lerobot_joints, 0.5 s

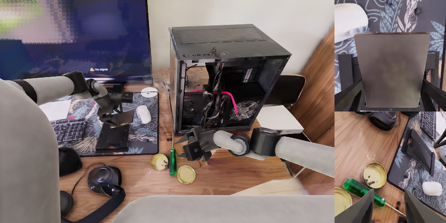R joints -17 63 -53 -131 -21 -7 -32, 361 22 138, 11 80 -59, 74 33 59, 38. L joints -55 49 -65 -71 10 4 -61, 533 263 100, 0 -32 -95, -100 -4 2, 70. Torso joints 697. Base. Camera 64 60 616, 70 0 -71, 0 -100 0
{"right_j1.pos": -16.7, "right_j2.pos": 62.6, "right_j3.pos": -52.6, "right_j4.pos": -130.7, "right_j5.pos": -21.4, "right_j6.pos": -7.0, "right_j7.pos": -32.3, "right_grip.pos": 42, "left_j1.pos": -54.7, "left_j2.pos": 48.6, "left_j3.pos": -64.5, "left_j4.pos": -70.5, "left_j5.pos": 9.8, "left_j6.pos": 4.3, "left_j7.pos": -61.1, "left_grip.pos": 77, "t1.pos": 696.8, "forward.pos": 0.0, "left.pos": 0.0, "turn_left.pos": 0.0}

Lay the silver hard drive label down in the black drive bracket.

{"right_j1.pos": -21.7, "right_j2.pos": 60.0, "right_j3.pos": -58.1, "right_j4.pos": -132.3, "right_j5.pos": -32.9, "right_j6.pos": -0.8, "right_j7.pos": -38.2, "right_grip.pos": 42, "left_j1.pos": -56.1, "left_j2.pos": 36.2, "left_j3.pos": -60.8, "left_j4.pos": -54.5, "left_j5.pos": -6.2, "left_j6.pos": 7.4, "left_j7.pos": -65.8, "left_grip.pos": 64, "t1.pos": 696.8, "forward.pos": 0.0, "left.pos": 0.0, "turn_left.pos": 0.0}
